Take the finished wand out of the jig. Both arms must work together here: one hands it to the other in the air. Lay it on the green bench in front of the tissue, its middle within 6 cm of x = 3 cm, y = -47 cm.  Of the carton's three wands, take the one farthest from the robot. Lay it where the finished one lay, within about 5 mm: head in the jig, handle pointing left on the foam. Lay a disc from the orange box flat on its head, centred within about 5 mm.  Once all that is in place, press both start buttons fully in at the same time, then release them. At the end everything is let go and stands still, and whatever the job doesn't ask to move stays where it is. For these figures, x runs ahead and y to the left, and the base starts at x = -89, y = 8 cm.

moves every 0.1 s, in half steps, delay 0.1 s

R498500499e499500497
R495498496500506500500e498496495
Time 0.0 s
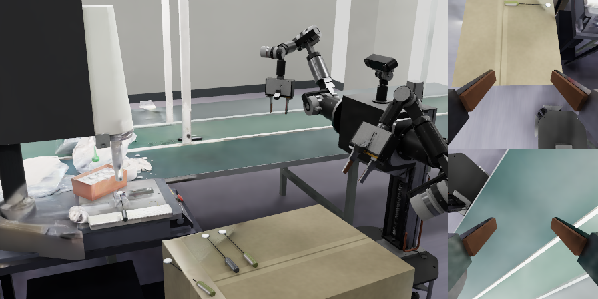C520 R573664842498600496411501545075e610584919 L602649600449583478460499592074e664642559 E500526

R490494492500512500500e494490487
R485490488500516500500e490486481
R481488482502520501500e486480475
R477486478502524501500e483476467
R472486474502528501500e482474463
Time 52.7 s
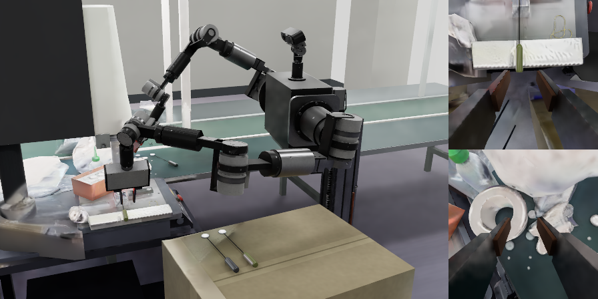C520 R393689758442581499511510599036e473569807 L417681622488590541596500529035e506616569 E500526

R448484354503450527500e480548464
R459480360501454527500e484546466
R469478372501460527500e486544469
R477480386501466525500e489542471
R484480401500472520500e490536476
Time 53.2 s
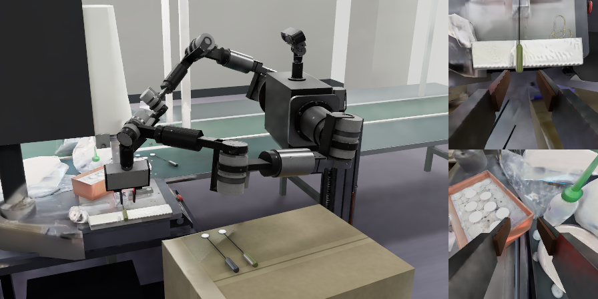C520 R381683721428564472467504594036e469581799 L417681622488590541596500529035e506616569 E500526

R491482421501478516500e494528480
R494488446502484511500e497520485
R498494469501490506500e498510491
R500496490e498504498
hold
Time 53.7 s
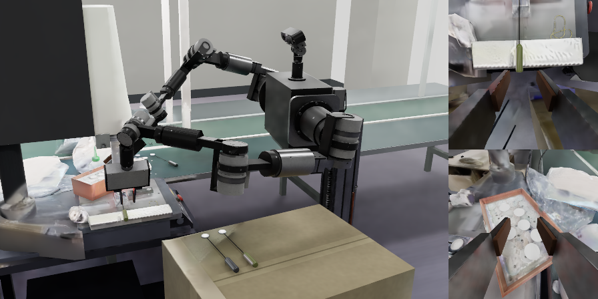C520 R380680708427557463455500589036e468587795 L417681622488590541596500529035e506616569 E500526

hold
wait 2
R493508497
R487514495
R489514496
R489512496e483530513
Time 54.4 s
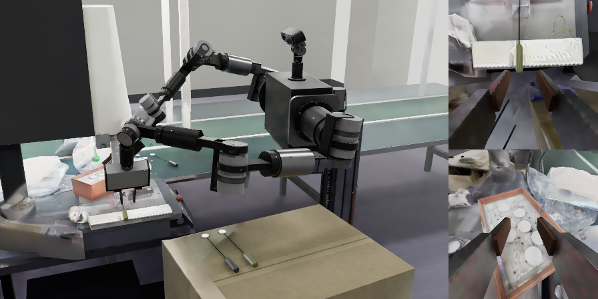C520 R378682708427557463455500589036e466590795 L417681622488590541596500529035e506616569 E500526

R493510497e483530517
R492510499
R493510497
R493510497
R493508497
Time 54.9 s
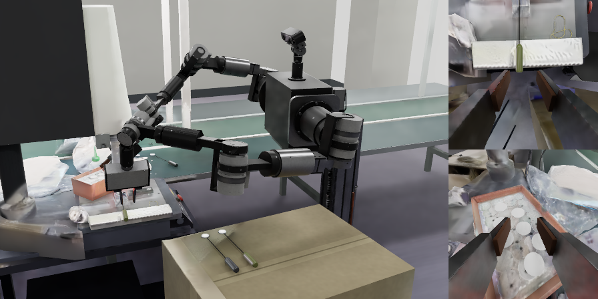C520 R375685707427557463455500589036e464595796 L417681622488590541596500529035e506616569 E500526

R494506497e490522512
R494506497e487524514
R494506499
R496504499
R496504499
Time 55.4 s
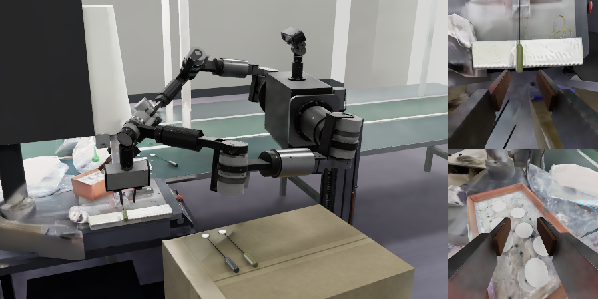C520 R374687706427557463455500589036e462600798 L417681622488590541596500529035e506616569 E500526

hold
R500502500e492516511
R500504500e491518513
R500506500
R500504500
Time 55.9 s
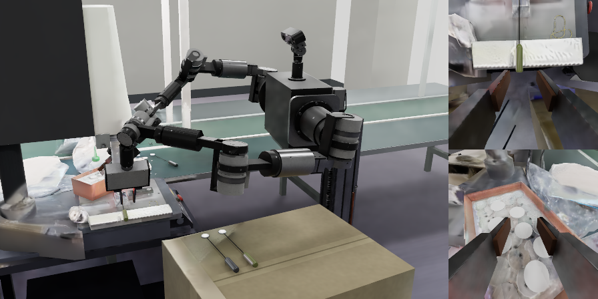C520 R373688706427557463455500589036e461603799 L417681622488590541596500529035e506616569 E500526

R500502500
R500502500
R500504500e495514507
R500504500e494516509
R500504500
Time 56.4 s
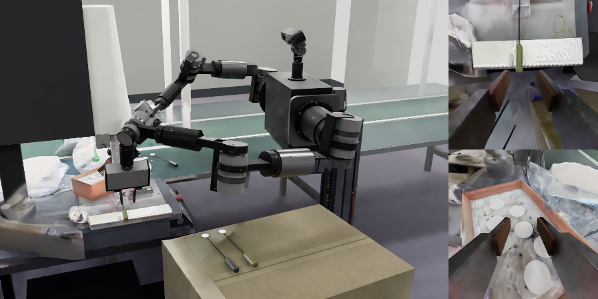C520 R373689706427557463455500589036e461604800 L417681622488590541596500529035e506616569 E500526

R500504500
R500504500
R500504500
hold
Re497508506
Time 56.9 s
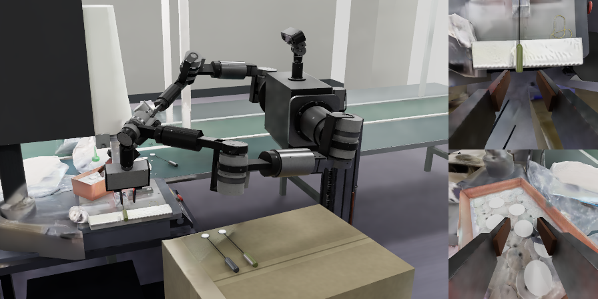C520 R373690706427557463455500589036e460606800 L417681622488590541596500529035e506616569 E500526

Re497508506
hold
hold
hold
R502500500500500500483
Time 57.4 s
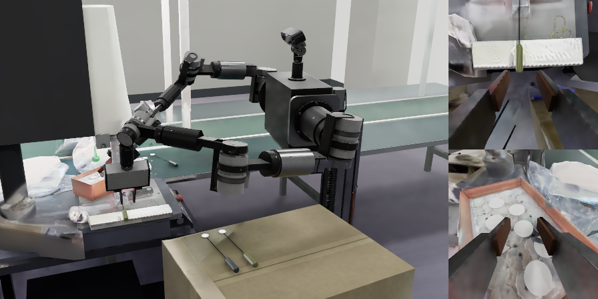C520 R373690706427557463455500589036e460606801 L417681622488590541596500529035e506616569 E500526

R502500500500500500483
R500500500500502500493
R500500500500502500495
R500500500500500498495
R500500500500500498495
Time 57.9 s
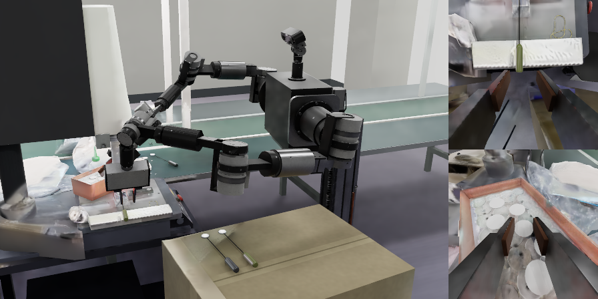C520 R373690706427558463455500589025e460606800 L417681622488590541596500529035e506616569 E500526

R500500500500500500505
hold
R502488502
R504476503
R504472501
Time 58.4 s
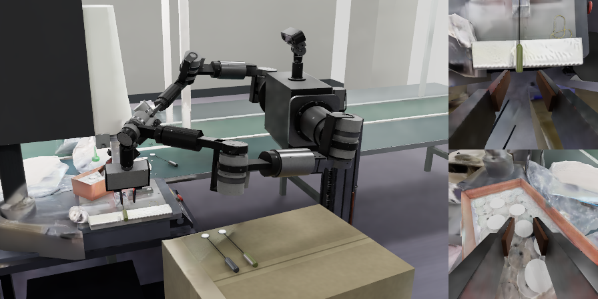C520 R374688706427558463455500589025e460605801 L417681622488590541596500529035e506616569 E500526

R504474501
R506474503
R509474506
R509474506e498486520
R509472504e498488520
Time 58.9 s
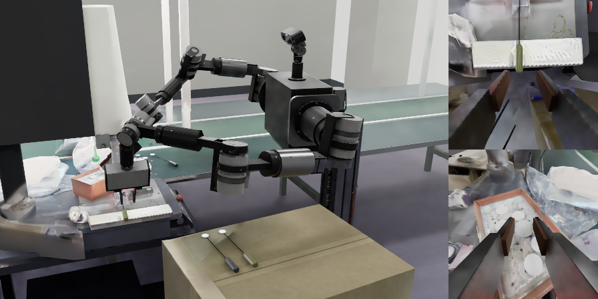C520 R376681707427558464455500589025e461600803 L417681622488590541596500529035e506616569 E500526

R509474504
R507476505
R504486503
R500496500
hold
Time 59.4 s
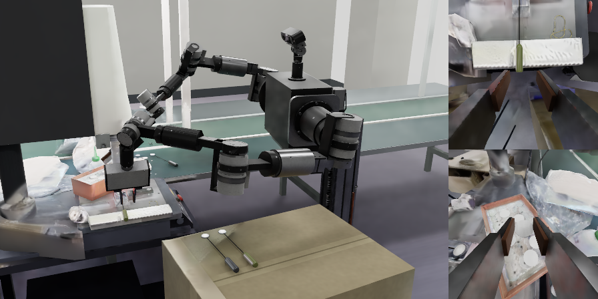C520 R377677708427558463455500589025e461598805 L417681622488590541596500529035e506616569 E500526

hold
R539516469500492500500e499510494
R622546403502476498500e499536473
R681554361500464498500e500554459
R647532389496472499500e500544467
R561510457498490500500e501518486
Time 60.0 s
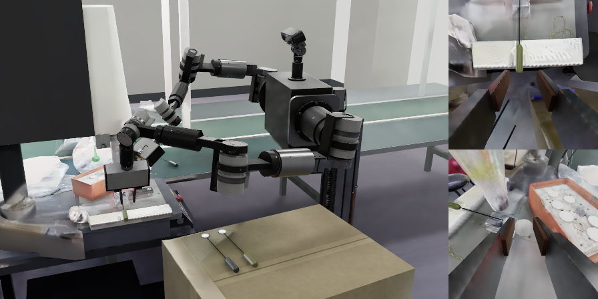C520 R407686685436558449438500579025e460605801 L417681622488590541596500529035e506616569 E500526

R509500494
hold
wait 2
R491504494
R484510489
R482514486
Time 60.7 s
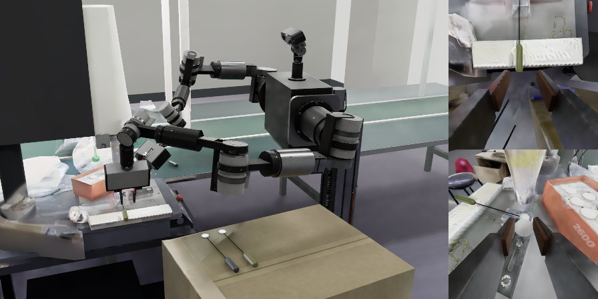C520 R406687683436558449438500578025e461608798 L417681622488590541596500529035e507616569 E500526

R480514486
R482512486e497532493
R491508492e496526501
R489510494
R482510488
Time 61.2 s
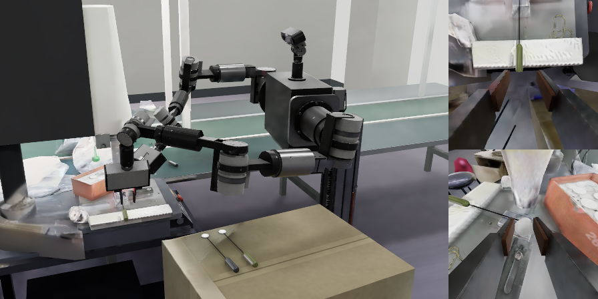C520 R402690680436558449438500578025e461614795 L417681622488590541596500529035e507616569 E500526

R482512486
R482514488
R485512491e501528496
R491512492e498530500
R495516495
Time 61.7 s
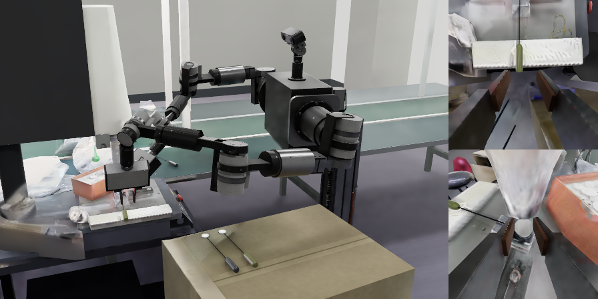C520 R398693677436558449438500578025e461620793 L417681622488590541596500529035e507616569 E500526

R496508497
hold
R500500500500500500514
R502500500500500500510
hold
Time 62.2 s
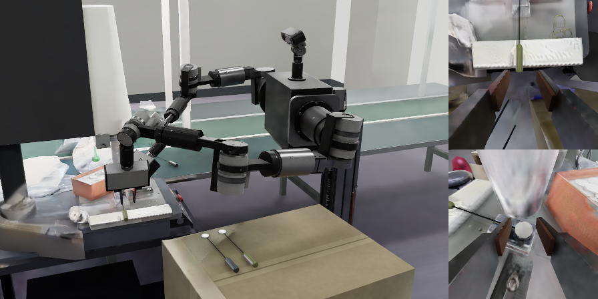C520 R397695677436558449438500578036e461621793 L417681622488590541596500529035e507616569 E500526

hold
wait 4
R507494505
R516488513
R517484516
R518484514
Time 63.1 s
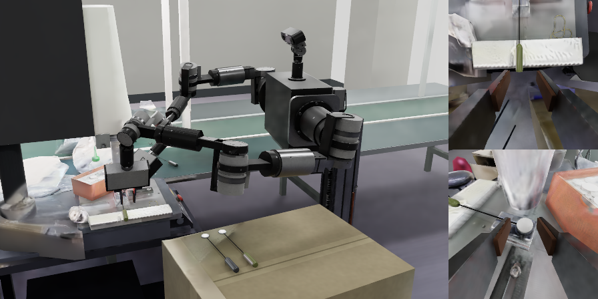C520 R400693679436558449438501578035e460620795 L417681622488590541596500529035e507616569 E500526

R518484514e492496523
R512488512e492504521
R510486510
R512480510
R512478512
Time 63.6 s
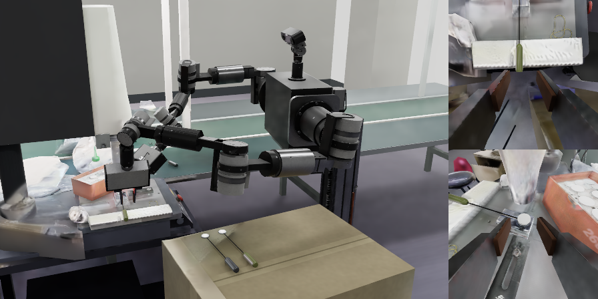C520 R404689682436558449438500578035e459617800 L417681622488590541596500529035e507616569 E500526

R514478513
R514478513
R510482510
R507480507
R505474507
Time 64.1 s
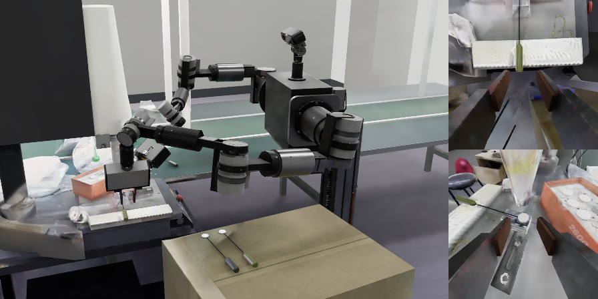C520 R407684685436558449438500578035e458613803 L417681622488590541596500529035e507616569 E500526

R505472507
R507474507
R507474507
R505472507
R505476507
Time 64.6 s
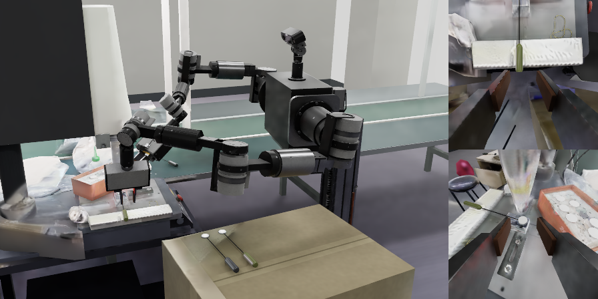C520 R409677687436558449438500578035e458608806 L417681622488590541596500529035e507616569 E500526

R504488503e499500508
hold
hold
hold
hold
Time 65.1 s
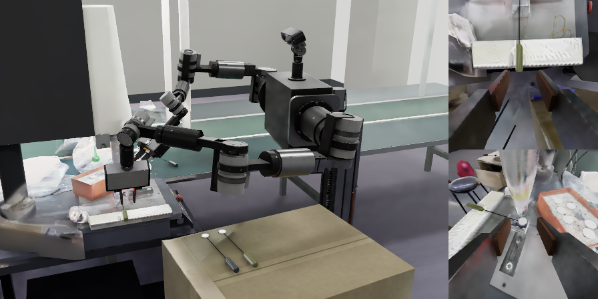C520 R410675687436558449438500578035e458607807 L417681622488590541596500529035e507616569 E500526

R502502502e500498502
R506506509501498504500e499494506
R513514519501498506500e500488508
R521522528502498509500e500482510
R527528538502496511500e502476513
R532536547502494509500e501472515
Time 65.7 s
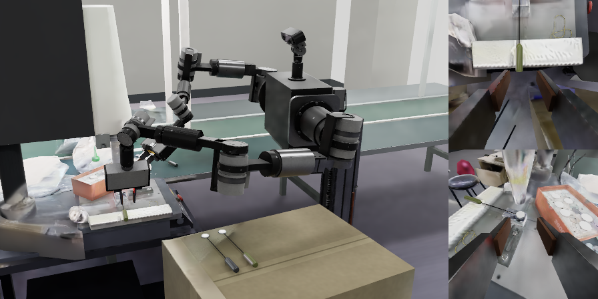C520 R414680693434554448436496577035e458604809 L417681622488590541596500529035e507616569 E500526

R536540558502492509500e503470517
R543542565501492506500e503466517
R547546574502492502500e505466515
R550546581502490500500e505464517
R553546587502490498500e507464518
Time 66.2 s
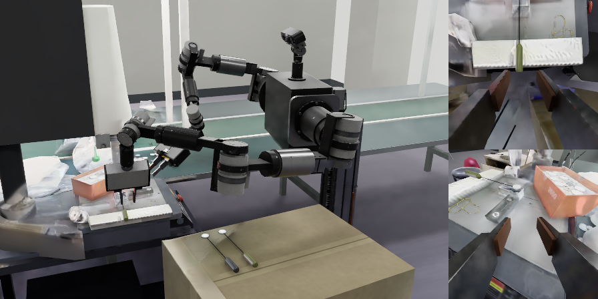C520 R427693712436552443430493571035e459595814 L417681622488590541596500529035e507616569 E500526

R554542590503492494500e507466516
R552538589502492492500e507468516
R549532585502494490500e508470514
R549526576502496488500e508474512
R541520565502496490500e506478509
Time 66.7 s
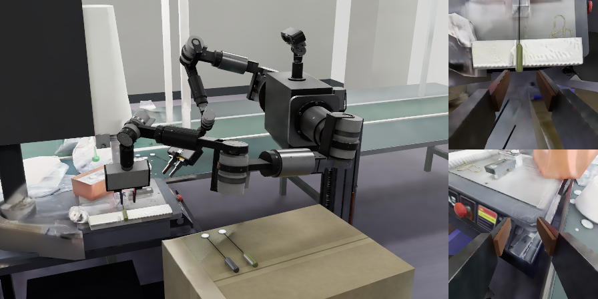C520 R442703736445558440426498567035e461587817 L417681622488590541596500529035e507616569 E500526

R529514548501498494500e505484507
R515506527501500496500e503492505
R506502509e502494502
hold
hold
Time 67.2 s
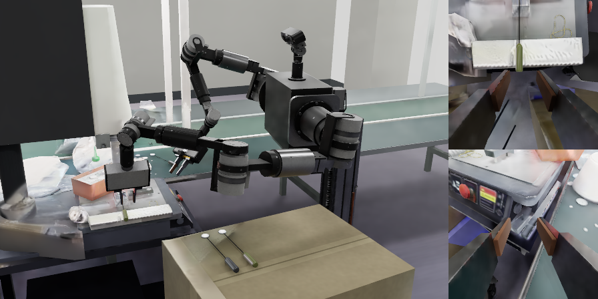C520 R446705743447560440425500566035e462585819 L417681622488590541596500529035e507617568 E500526

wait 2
L502504500e503502494
L504516501503502505500e509508483
L508532500505502507500e519514467
L518548501507500507500e525520456
L529558506511500508500e535526444
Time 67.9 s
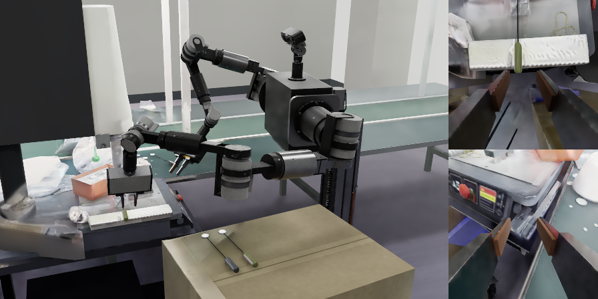C520 R446705743447560440425500566035e462585819 L419687623483588545596504528035e511620561 E500526

L547566511513500509500e543530437
L560568515515500507500e549532434
L574566520517500505500e555532433
L587560527521498506500e562532432
L598550531524498504500e567530435
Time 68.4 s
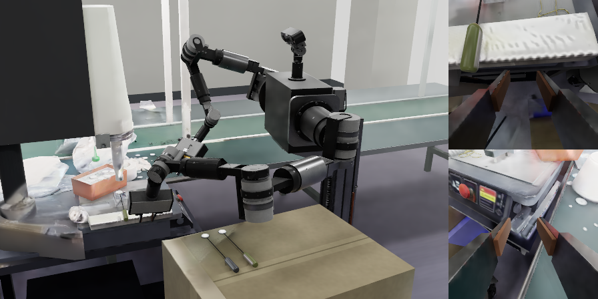C520 R446705743447560440425500566035e462585819 L436704630476577558595507529035e524628545 E500526

L604538534524496502500e566528443
L600524531524494501500e564522451
L592514530523496498500e556518460
L578506527518496499500e549516469
L557500519513496498500e537510476
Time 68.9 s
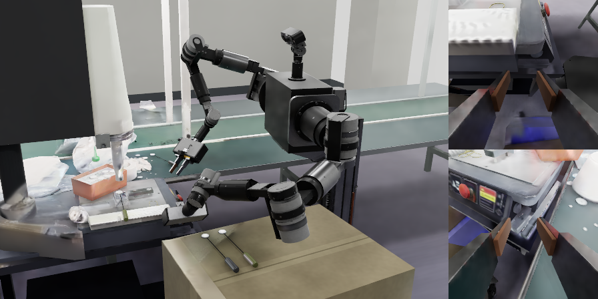C520 R446705743447560440425500566035e462585819 L461710639472562573594502535035e539634532 E500526

L535498509507498497500e521504488
L512500502e509500496
hold
hold
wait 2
R493506495500500500465 L498506510500500502466
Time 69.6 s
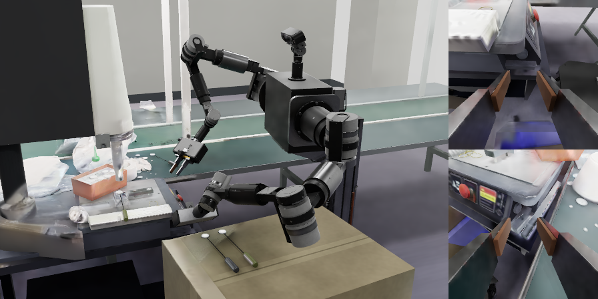C520 R446705743447560440425500566035e462585818 L466710640472560575593500536035e543635530 E500526

R488514490500500500465 L494514519500500502466
R490518490500500500489 L494516521500500498490
R490518490 L492516519
R491514492 L495512513
R491514492 L495510515
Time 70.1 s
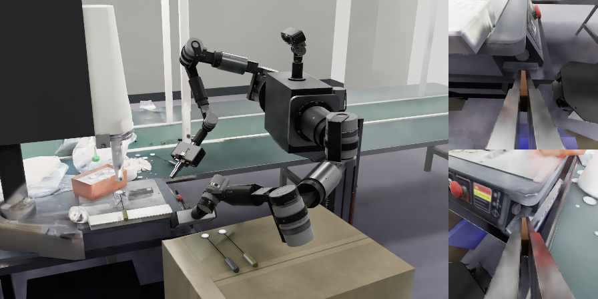C520 R443710740447560440425500566000e460589817 L464714645472560575593500536000e539636533 E500526

R488518490 L492514519
R488520490 L494516521
R488520490 L494514521
R493512493 L496508511
R493510493 L496508509
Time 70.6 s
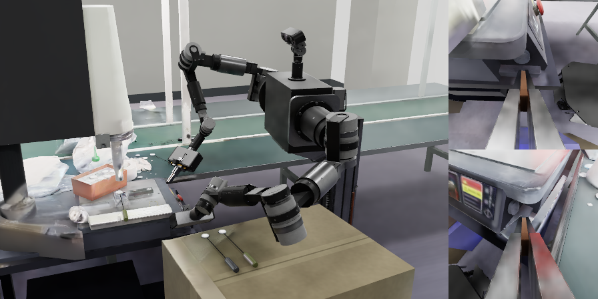C520 R440714738447560440425500566000e459594815 L462718649472560575593500536000e534637537 E500526

R490512490 L495510515
R492512490 L495510517
R492512490 L495508515
R492510490 L495508513
R497506495 L499504506
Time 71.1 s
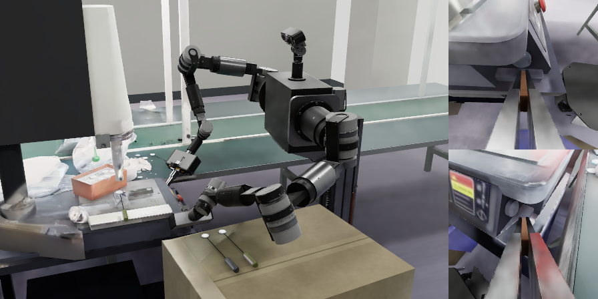C520 R437718735447560440425500566000e459597813 L461721653472560575593500536000e531638539 E500526

R497504495 L499500504
R496506491 L499498506
R496506491 L499498504
R495504493 L497498504e502506500
R495504493 L497500504
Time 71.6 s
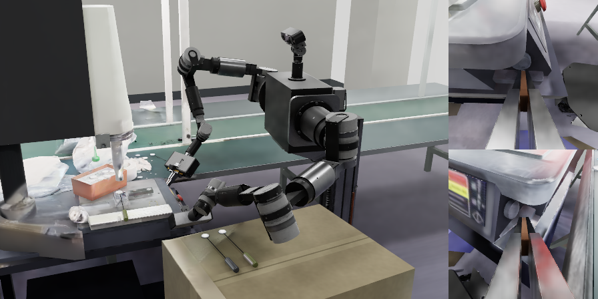C520 R436719733447560440425500566000e458598812 L460721654472560575593500536000e530638540 E500526

R497504493 L499500504
R497504495 L499498504
R497504495
R497504495 L499498504
R498502498
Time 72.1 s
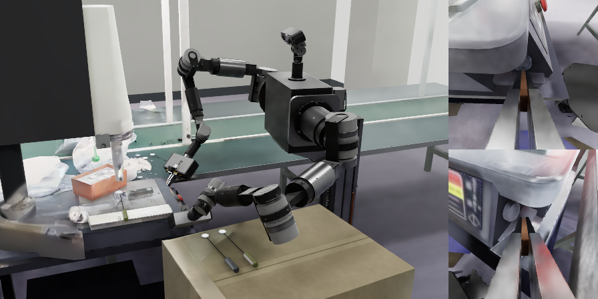C520 R435721732447560440425500566000e458599811 L460721655472560575593500536000e530639541 E500526

R500500498
R501500496
R501500494
R501498496 L500500502
R501498496
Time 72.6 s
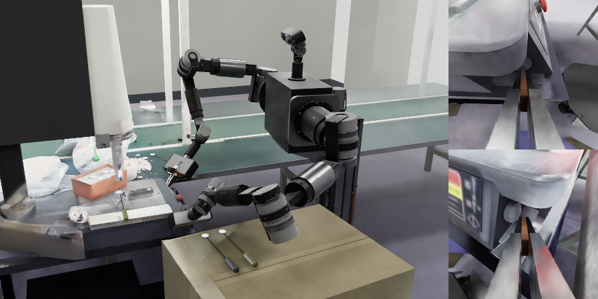C520 R435721731447560440425500566000e458600810 L460721655472560575593500536000e529639541 E500526

R503498494e497504507
R503498494e497506507
R501500496 L500498502
L500498502
R501500496 L497500504
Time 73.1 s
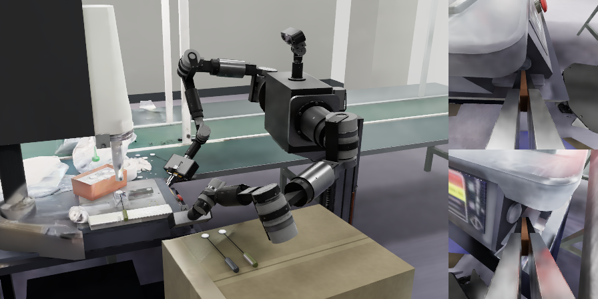C520 R435721730447560440425500566000e458601810 L460721656472560575593499536000e529639541 E500526

R501498496 L497500504
R503498496 L500498500
R503498496
hold
hold
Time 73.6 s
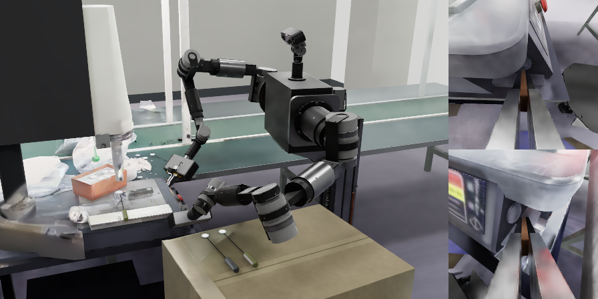C520 R435721730447560441426500567000e458600810 L460721656472560574593499536000e530639541 E500526

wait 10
R498498508 L504498491
R495498517 L508498479
R495498513 L505500483
R504490513 L505494485
R511484516 L508486481
R513484517 L508482479
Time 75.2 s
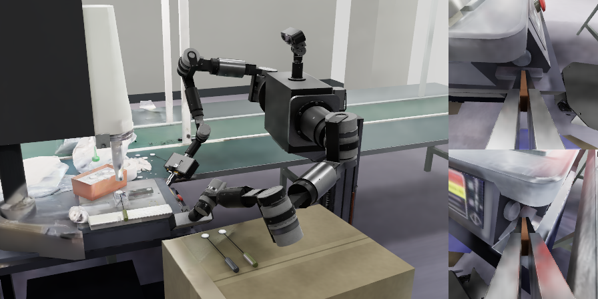C520 R436719733447560440425500566000e458599813 L462720651472560575593499536000e533639538 E500526

R513484517 L506482479
R510484514 L505486483
R508482512 L505484485
R510480512 L505480485
R511478514 L505478483
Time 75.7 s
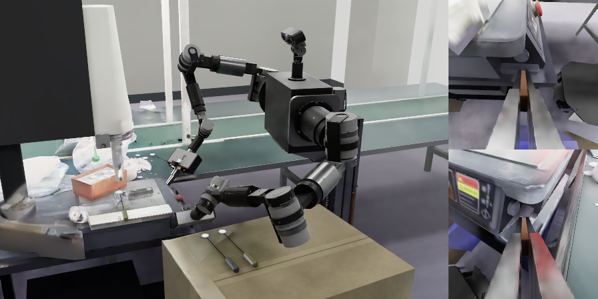C520 R439715737447560440425500566000e459594816 L464715646472560575593499536000e538637534 E500526

R511478514 L505478483
R510478512 L505478485
R510478512 L505478483
R510478514 L505478483
R505488507 L504486491
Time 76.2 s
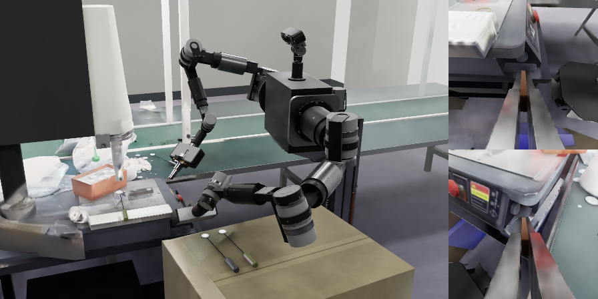C520 R443709741447560440425500566000e460590819 L465709641472560575593499536000e542635531 E500526

L500496498
hold
hold
R500498500500500500540 L500500500500500500540
R500498500500500500540 L500500500500500500540
R500498500500500500521 L500498500500500502520
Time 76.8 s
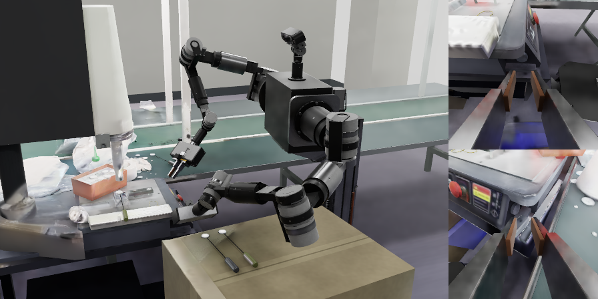C520 R443709741447560440425500566040e460589819 L465709641472560575593500536040e543635530 E500526

hold
hold
hold
hold
hold
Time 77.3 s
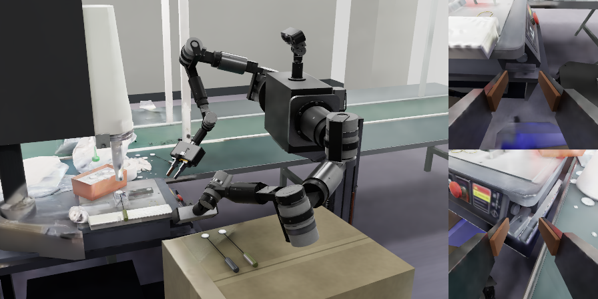C520 R443709741447560440425500566040e460589819 L465709641471560575593500536040e543635530 E500526

hold
hold
hold
hold
hold
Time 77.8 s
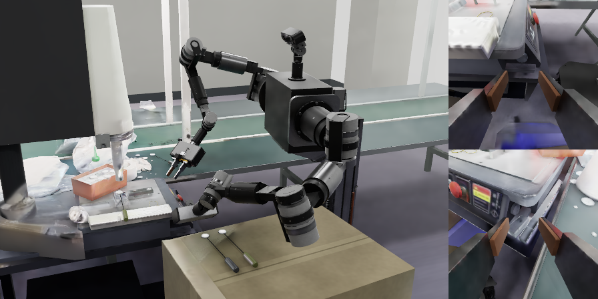C520 R443709741447560440425500566040e460588819 L465709641471560575593500536040e543635530 E500526

hold
hold
hold
hold
hold
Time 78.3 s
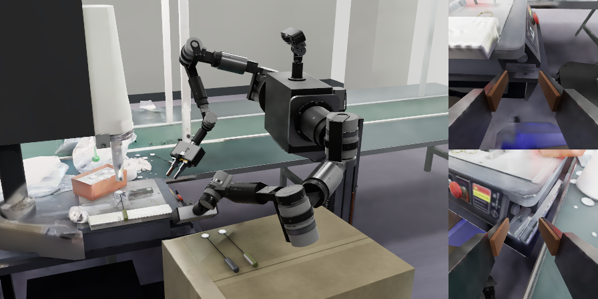C520 R443709741447560440425500566040e460588819 L465709641471560575593500536040e543635530 E500526

done
